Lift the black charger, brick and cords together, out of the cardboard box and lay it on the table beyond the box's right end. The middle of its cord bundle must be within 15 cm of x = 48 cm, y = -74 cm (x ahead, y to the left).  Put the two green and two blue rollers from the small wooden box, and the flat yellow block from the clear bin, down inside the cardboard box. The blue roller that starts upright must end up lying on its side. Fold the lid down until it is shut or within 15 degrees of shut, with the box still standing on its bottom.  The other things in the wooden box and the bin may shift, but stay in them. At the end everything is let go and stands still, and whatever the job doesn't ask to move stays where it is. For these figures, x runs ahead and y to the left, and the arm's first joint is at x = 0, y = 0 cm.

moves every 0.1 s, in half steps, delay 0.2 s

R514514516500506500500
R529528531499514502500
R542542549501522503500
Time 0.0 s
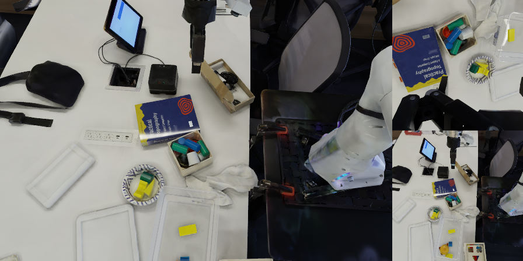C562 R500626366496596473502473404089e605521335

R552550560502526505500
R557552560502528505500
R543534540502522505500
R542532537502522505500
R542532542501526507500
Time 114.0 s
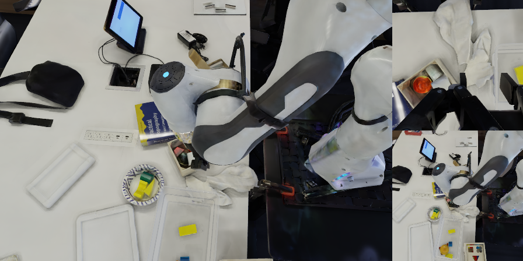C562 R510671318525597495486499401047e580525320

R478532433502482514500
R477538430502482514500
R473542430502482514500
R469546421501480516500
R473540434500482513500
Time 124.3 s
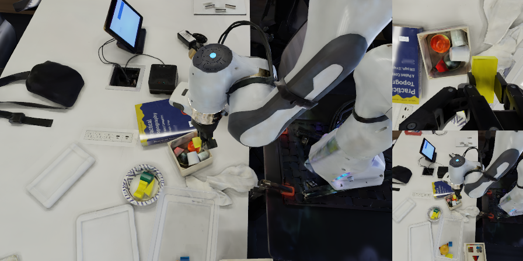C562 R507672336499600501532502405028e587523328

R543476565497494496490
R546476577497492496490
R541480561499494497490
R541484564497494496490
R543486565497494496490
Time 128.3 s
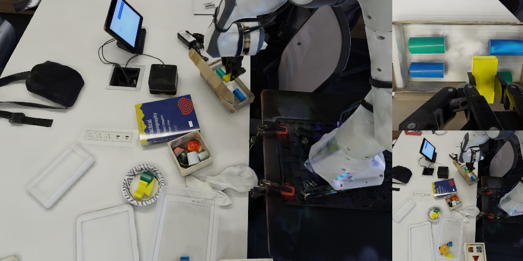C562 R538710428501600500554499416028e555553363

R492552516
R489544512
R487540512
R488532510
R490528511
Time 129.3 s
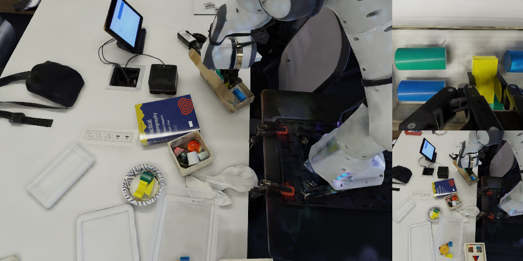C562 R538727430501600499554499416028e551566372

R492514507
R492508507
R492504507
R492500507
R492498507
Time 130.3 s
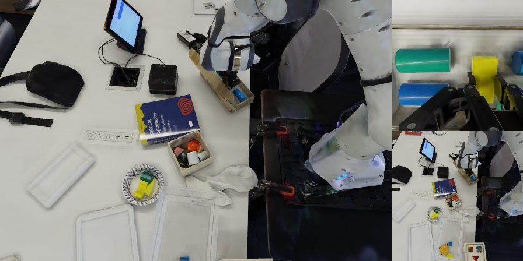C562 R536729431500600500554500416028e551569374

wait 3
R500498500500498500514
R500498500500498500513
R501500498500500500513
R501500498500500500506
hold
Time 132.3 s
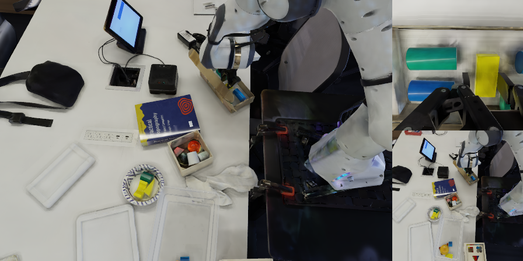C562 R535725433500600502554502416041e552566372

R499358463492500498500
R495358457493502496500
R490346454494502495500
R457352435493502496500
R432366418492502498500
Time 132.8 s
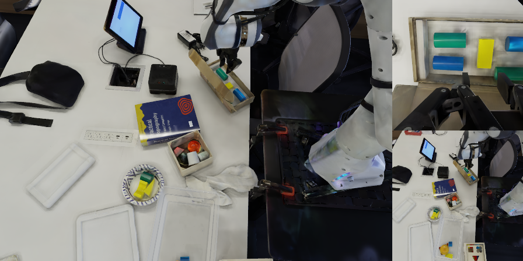C562 R532701434499600503556503417041e557549361

R424408412495504497500
R427448413496504495500
R437478421496504494500
R462492442495504493500
R466510453496504494500
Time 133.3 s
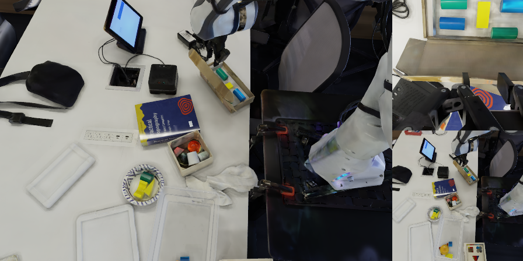C562 R516682423497600502556503417041e562539348

R461528458497504492500
R458536463497504492500
R466554474499502493500
R476562485501504494500
R486564497500504496500
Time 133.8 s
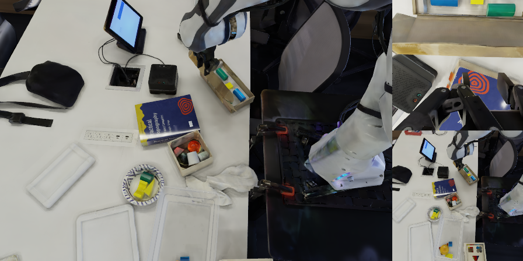C562 R507686413498600500556501417041e558541346

R491558504502506496500
R492540507
R493530510
R492524507
R492522507
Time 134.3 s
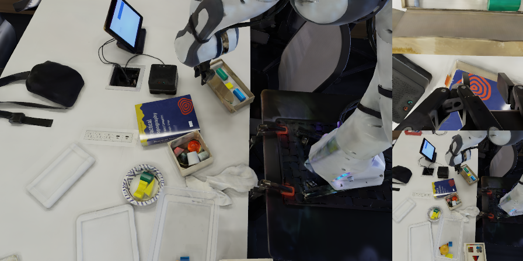C562 R506696412500600501555500417041e552546347

R495522506
R495522506
R495522504
R495522504
R495516504
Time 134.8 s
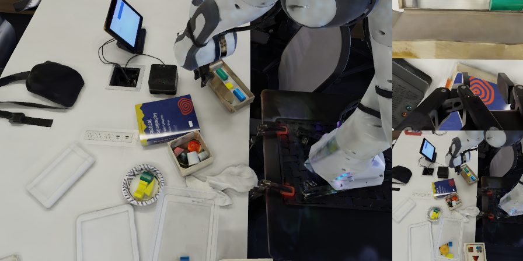C562 R506699412500600501554500416041e550549348

R495510506
R495504506
R493502505
R494500504
R494500504
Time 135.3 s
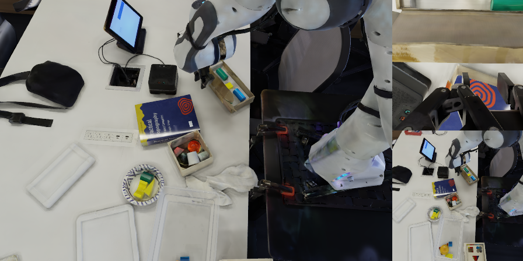C562 R506701413500600501554500416041e549550349

R496502503
hold
hold
hold
hold
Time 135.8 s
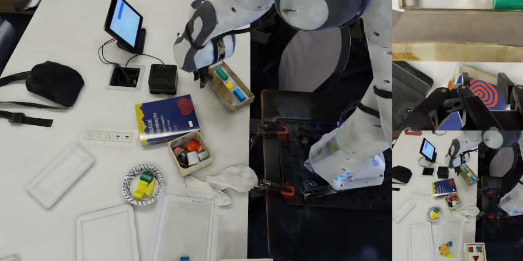C562 R505701413500600501554501416041e549550349

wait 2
R520494510
R540492523
R564488537
R583484545
R568482530
R569482528
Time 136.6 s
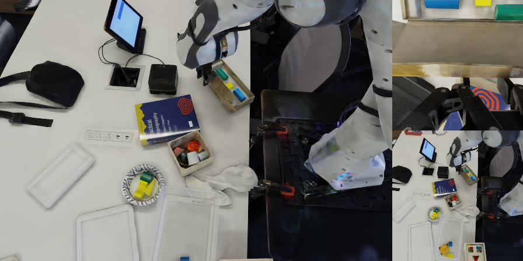C562 R510702418500600501554501416041e550551351

R571482528
R556482518
R564492524
R569502528
R555502519
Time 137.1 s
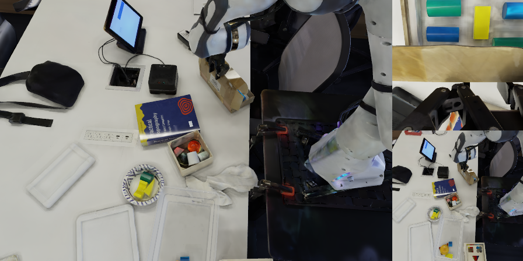C562 R522702426501600500554499416041e554550357

R556520522
R555534524
R543534517
R540548518
R534554517
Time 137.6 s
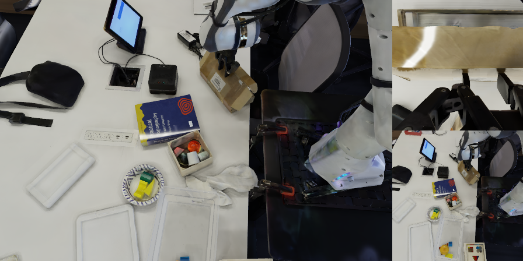C562 R532705431500600499554499416041e556551363

R525550517
R518550518
R511546517
R506540514
R503530511
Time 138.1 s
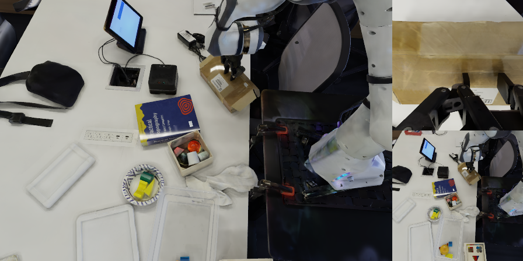C562 R538714433500600499554499416041e557556370

R502526510
R502522510
R502520510
R503520508
R504520509
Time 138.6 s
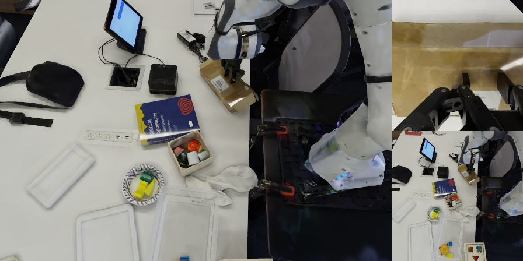C562 R539719434500600499554499416041e556561373

R504520509
R503514508
R501508507
R501504507
R501500507
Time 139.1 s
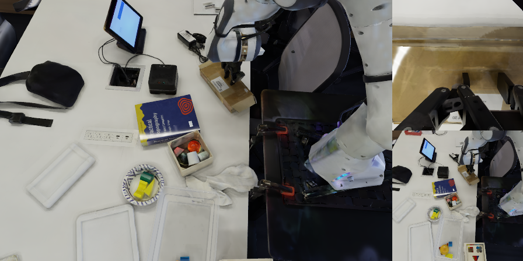C562 R539723434500600499554499416041e556563375

R502500505
hold
hold
hold
hold
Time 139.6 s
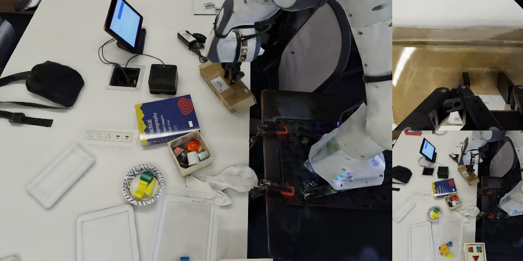C562 R539723435500600500554500416041e556564375

R503476499
R503452499
R510410503498500499520
R516370504498498499520
R524342497496498498536
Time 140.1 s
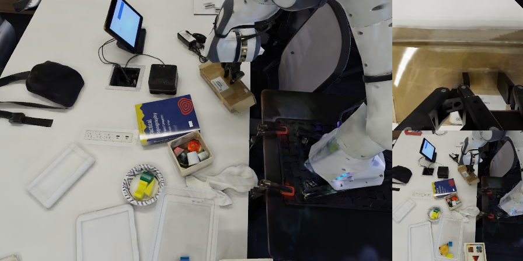C562 R539722437500600501554501416042e556562374

R526330489494500499527
R525350477492502498527
R524374470492502498518
R520420465493502496509
R518454464494502495500
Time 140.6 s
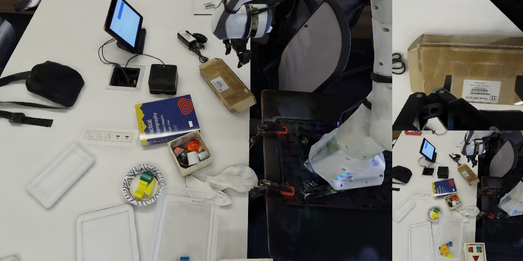C562 R541696442498600503555504417088e563548366

R515478467494502495500
R513488471494502495500
R512488477494502495500
R510486480496502495500
R506486483
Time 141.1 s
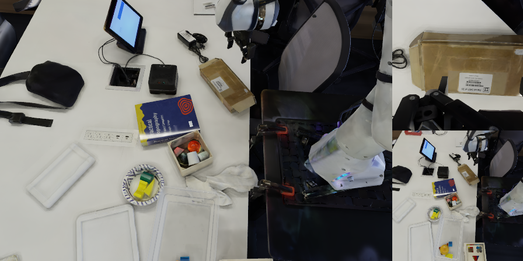C562 R542692440498600502555503417089e566543363

R505486487
R502490492
R502494496
hold
hold
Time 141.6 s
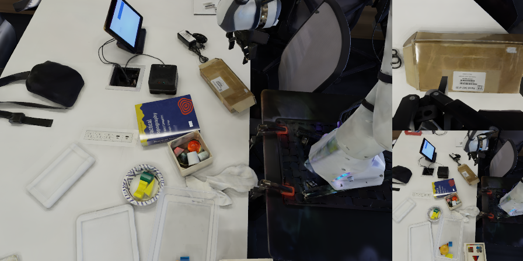C562 R543690438500600500555500416089e567541361

R499504502
R498504504
R498504504
R498504504
R498504504
R498504504
R498504504
R498504504
R498504504
R498504504
R498504504
R498504504
R498504504
R498502504
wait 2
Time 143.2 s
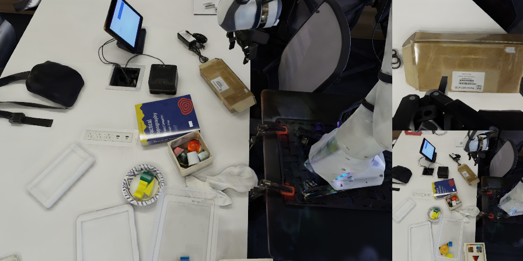C562 R544690438500600500555500416089e567541361

hold
hold
hold
hold
hold
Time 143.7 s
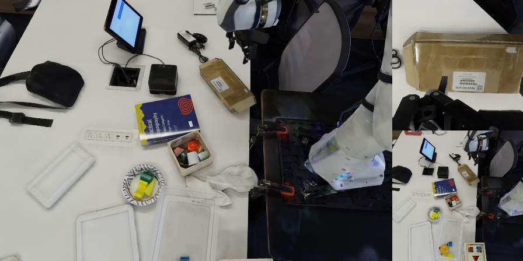C562 R543690438500600500555500416089e567541361

hold
hold
hold
hold
hold
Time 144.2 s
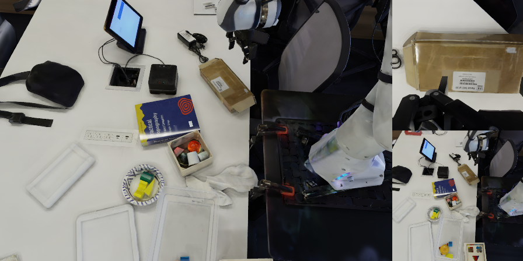C562 R543690438500600500555500416089e567541361

hold
hold
hold
hold
hold
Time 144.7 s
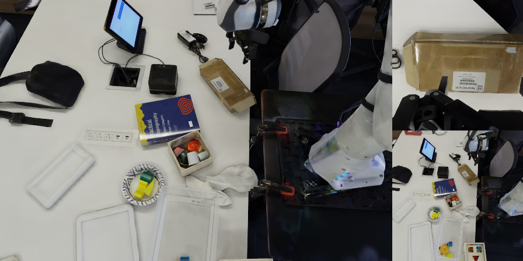C562 R543690438500600500555500416089e567541361

done
